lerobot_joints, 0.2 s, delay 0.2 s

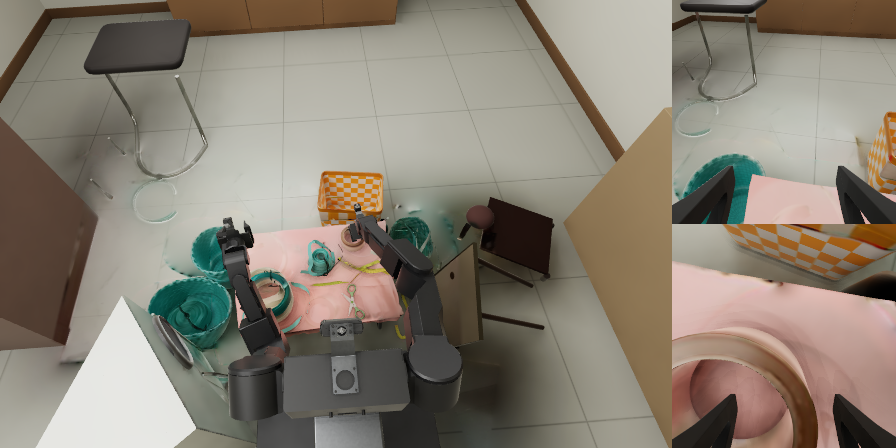R joints -61 7 75 -32 -70 -13 52, 646 -114 37, 31 6 -95, 20 -98 0, 60. L joints 27 -2 19 104 0 -11 -58, 549 332 309, 94 17 -29, 18 -98 0, 63. Camera -161 7 1383, 54 -1 -84, -6 -100 -3
{"right_j1.pos": -61.2, "right_j2.pos": 6.8, "right_j3.pos": 75.2, "right_j4.pos": -31.7, "right_j5.pos": -69.9, "right_j6.pos": -13.2, "right_j7.pos": 52.4, "right_grip.pos": 60, "left_j1.pos": 27.4, "left_j2.pos": -2.4, "left_j3.pos": 19.3, "left_j4.pos": 104.2, "left_j5.pos": 0.4, "left_j6.pos": -10.5, "left_j7.pos": -58.1, "left_grip.pos": 63}

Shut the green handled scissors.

{"right_j1.pos": -64.0, "right_j2.pos": 14.9, "right_j3.pos": 78.2, "right_j4.pos": -48.8, "right_j5.pos": -67.8, "right_j6.pos": -9.2, "right_j7.pos": 60.2, "right_grip.pos": 65, "left_j1.pos": 27.4, "left_j2.pos": -2.4, "left_j3.pos": 19.3, "left_j4.pos": 104.2, "left_j5.pos": 0.4, "left_j6.pos": -10.5, "left_j7.pos": -58.1, "left_grip.pos": 64}
